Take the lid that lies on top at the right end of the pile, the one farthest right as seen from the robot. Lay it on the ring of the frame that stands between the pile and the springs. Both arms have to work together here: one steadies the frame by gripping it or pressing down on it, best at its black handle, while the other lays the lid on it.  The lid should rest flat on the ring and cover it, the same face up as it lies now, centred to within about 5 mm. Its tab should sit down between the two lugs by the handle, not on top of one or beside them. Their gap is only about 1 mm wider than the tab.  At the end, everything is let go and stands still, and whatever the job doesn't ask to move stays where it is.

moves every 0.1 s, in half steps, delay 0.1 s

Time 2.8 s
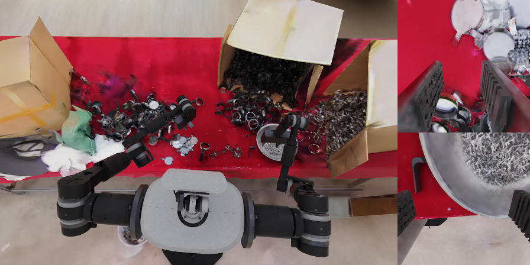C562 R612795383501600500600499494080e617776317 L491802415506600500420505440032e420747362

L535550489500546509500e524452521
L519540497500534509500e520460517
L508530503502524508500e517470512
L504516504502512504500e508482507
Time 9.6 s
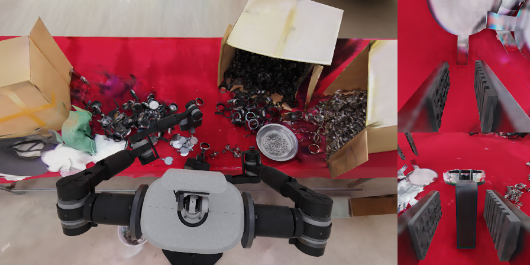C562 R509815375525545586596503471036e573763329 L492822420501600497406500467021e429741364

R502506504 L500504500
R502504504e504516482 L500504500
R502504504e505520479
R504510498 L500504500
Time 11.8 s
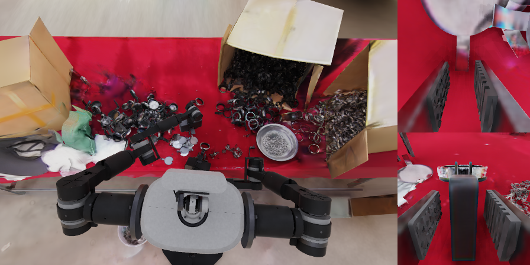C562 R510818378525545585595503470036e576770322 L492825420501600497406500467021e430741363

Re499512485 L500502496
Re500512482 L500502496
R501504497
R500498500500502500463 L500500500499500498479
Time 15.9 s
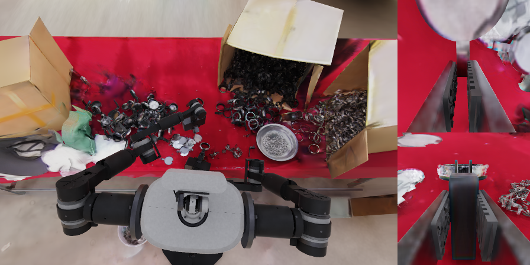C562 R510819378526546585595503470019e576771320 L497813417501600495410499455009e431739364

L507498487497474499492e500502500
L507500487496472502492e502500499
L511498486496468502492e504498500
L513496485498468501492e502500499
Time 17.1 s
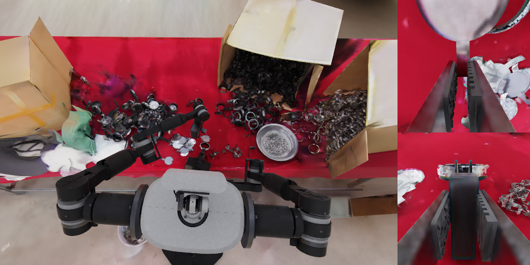C562 R510819378526546585595503470019e576771320 L503811407502599489473490404009e433738364

L512498479496454504492e504500498
L511498477496456504492e504498498
L511498477495456507492e504498500
L511498477495456507492e506498499
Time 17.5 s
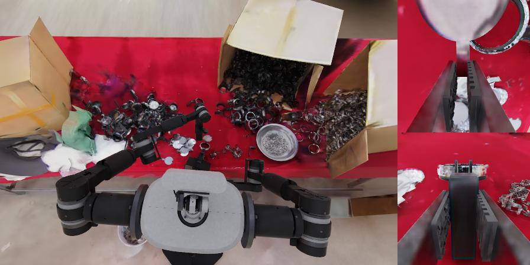C562 R510819378526546585595503470019e576771320 L506810402502599486508486401009e433738364

L512496479496456506492e504500498
L509496478495456507492e504500498
L509498478496456509492e504498500
L509498478496456509492e504498500
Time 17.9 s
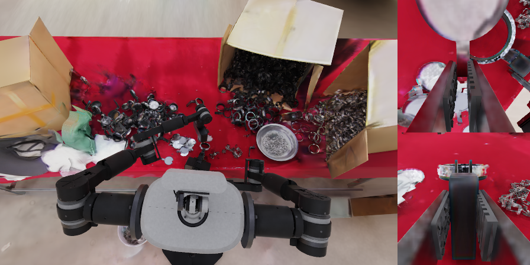C562 R510819378526546585595503470019e576771320 L507810397501598483546484413009e434738363

L509496478497460508492e502500499
L510498479497460508492e502500499
L508498480496462506492e504500498
L506498481495464507492e502500499
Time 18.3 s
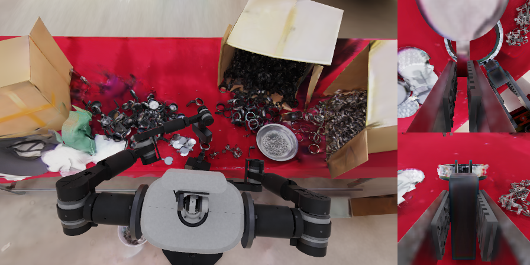C562 R510819378526546585595503470019e576771320 L509809393501598481568485428009e435738363

L506498481496466509492e504498498
L506496481497468508492e504500498
L507498483499470507492e500500500
L505500484498472505492e500500500
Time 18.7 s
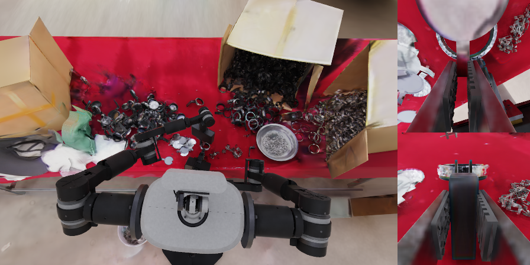C562 R510819378526546585595503470019e576771320 L510809389500598479585489448009e435738363

L503498487496474506492e502500499
L502498490496478506493e504498498
L504498489498482505492e502498499
L504500489500484504492e500500500
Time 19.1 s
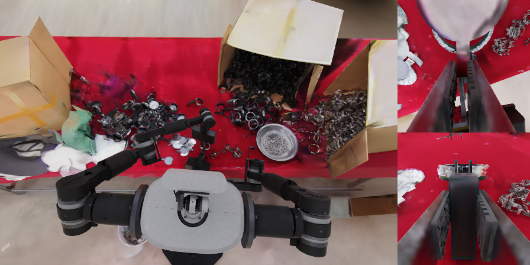C562 R510819378526546585595503470019e576771320 L511808387500597477593491463009e436738363

L503500492500486504492e500500500
L500500496499490503492e502500499
Le500500500
Le500500500
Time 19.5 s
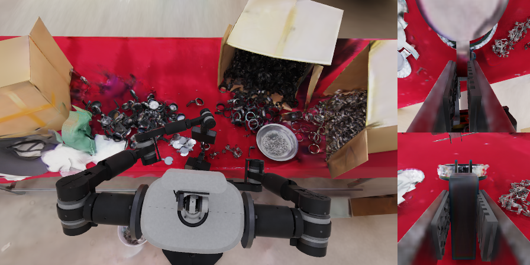C562 R510819378526546585595503470019e576771320 L511808386499597477595493470009e436738363

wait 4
L502502495
L501504493
L500504491
L500504491e512532474
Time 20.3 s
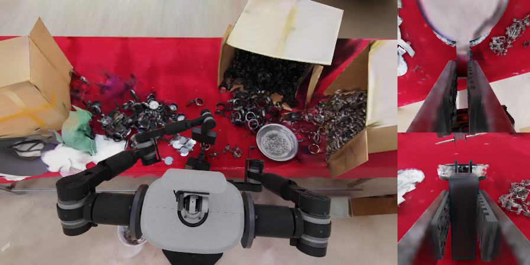C562 R510819378526546585595503470019e576771320 L512809384500597476595493470009e436739361

L501506493e514536470
L508508485
L504504491
L500502496
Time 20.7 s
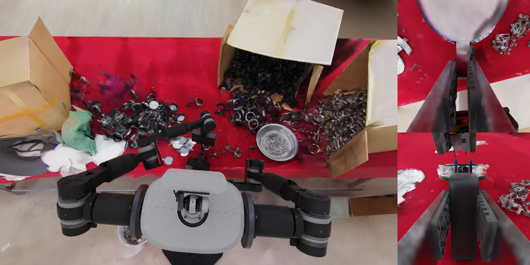C562 R510819378526546585595503470019e576771320 L511810383499597476595494471009e437744358

L500502496e508516485
L500504496e510518484
L504506491
L501506497
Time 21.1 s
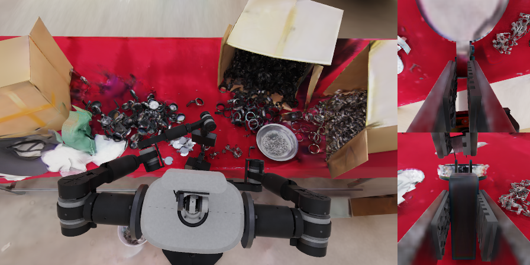C562 R510819378526546585595503470019e576771320 L511811383499597477596494471009e438746357

hold
L501504497
L501504497
L501504497
L503504496503500501493e508510489
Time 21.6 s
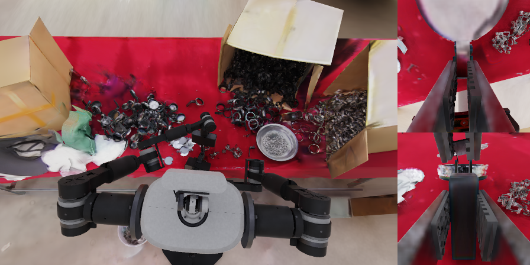C562 R510819378526546585595503470019e576771320 L511811382500597476595493471009e438747356

L503504496e507510487
L504504494
hold
hold
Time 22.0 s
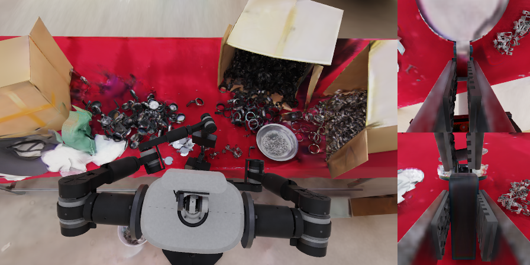C562 R510819378526546585595502470019e576771320 L511812382499597478595495471009e439748355

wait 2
L499502498
L496506497
L497506499500500500514
L500502500500500500515
L500500500500500500507
hold
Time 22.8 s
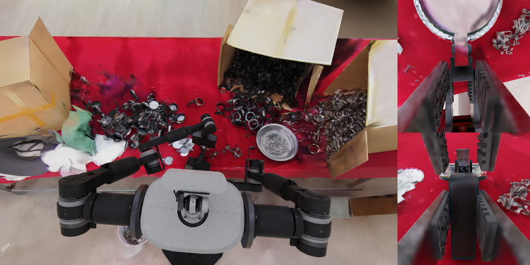C562 R510819378526546585595503470019e576772320 L512812381499597478595494471022e438748354

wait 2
L500496500
L501490502
R500500500500500500518 L500482504
R500500500500500500518e501512484 L500478504
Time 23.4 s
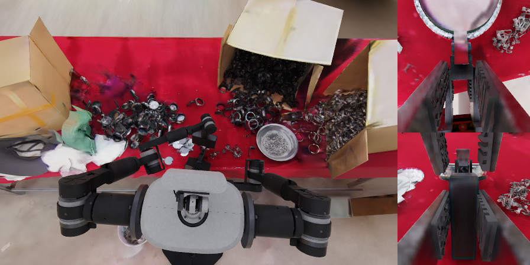C562 R510819378526546585595503470025e576772319 L511812381499597477595494470022e438748355

R500500500500500500511e502512481 L501476506
R503504496 L502474508
L501482506
R499488498 L501480502
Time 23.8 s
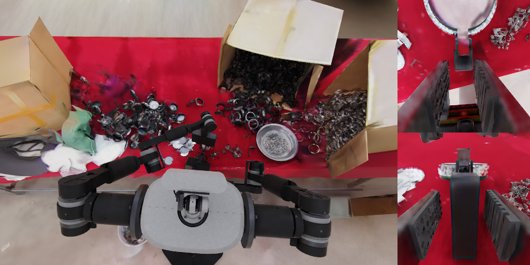C562 R510819378526546585595502470036e577773318 L511807382499597477595494470022e439746356

R497482495 L500474500
R497488495 L501482502
R497484495e499510485 L501482502
R496476493e499510485 L500476500
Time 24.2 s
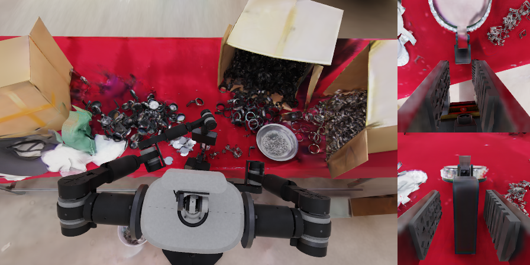C562 R509815377525545586596503471036e577773318 L511803382499597477595494470022e439745356

R498486492 L501484502
R498484492 L501482502
R498478492 L500476500
R497484495 L500482500
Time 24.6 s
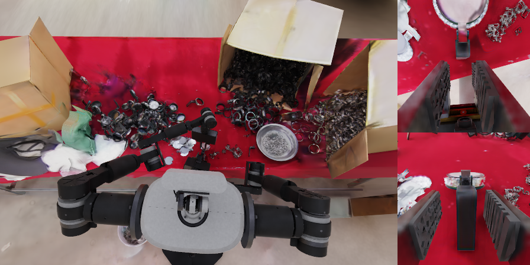C562 R509812375525546585595503470036e576773317 L511799382499597477595494470022e439744357

R497482495 L501482502
R498476492 L501476502
R497484495e497508486 L501482502
R497494499e499510485 L502494499e496488509
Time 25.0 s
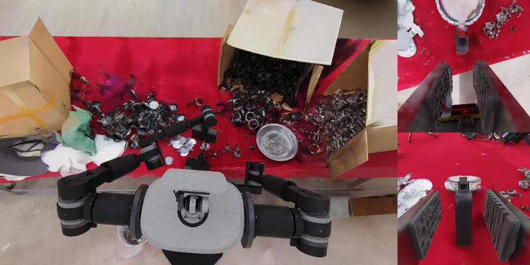C562 R509808374526545585595502470036e576773317 L511795382499597477595494470022e439743358

Le496490509
L497500504
hold
hold
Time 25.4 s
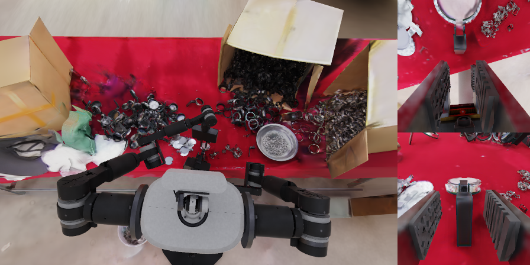C562 R509808374526546585595502470036e576774316 L512795382499597477595494470022e438742359

hold
hold
hold
hold
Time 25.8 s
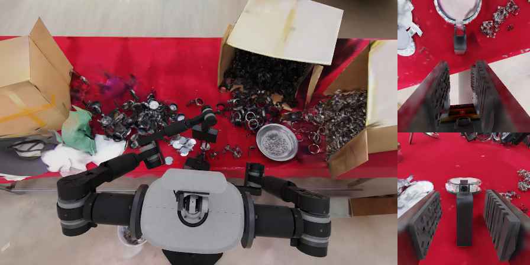C562 R509808374526546585595502470036e576774316 L512795382499597477595494470022e438742359

hold
hold
hold
hold
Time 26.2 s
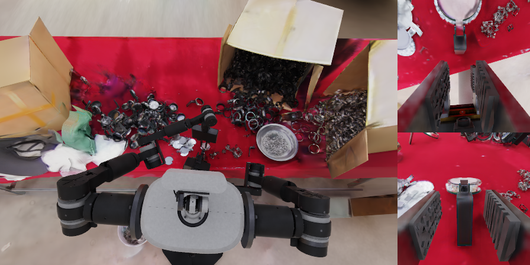C562 R509808374526546585595502470036e576774316 L512795382499597477595494470022e438742359

hold
hold
hold
hold
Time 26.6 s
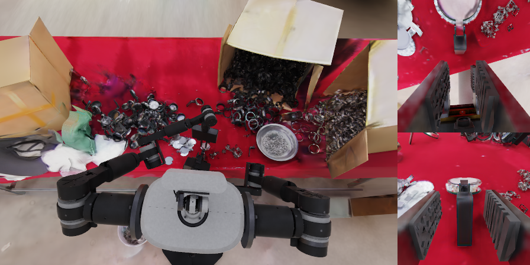C562 R509808374526546585595502470036e576774316 L512795382499597477595494470022e438742359

done
